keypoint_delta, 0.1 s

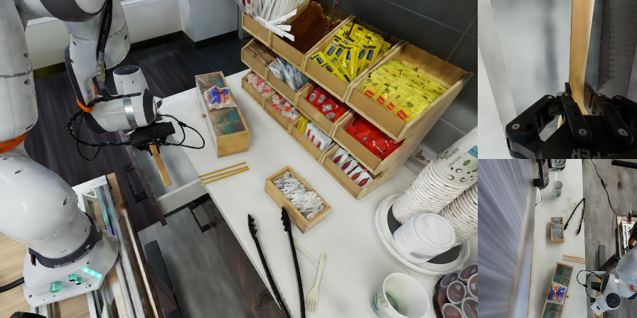R -319 760 649, -1 100 -2, -89 -2 -45, 25. Camera 708, 0 78 63, 100 0 0

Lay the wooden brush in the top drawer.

R503545512481500492525501514
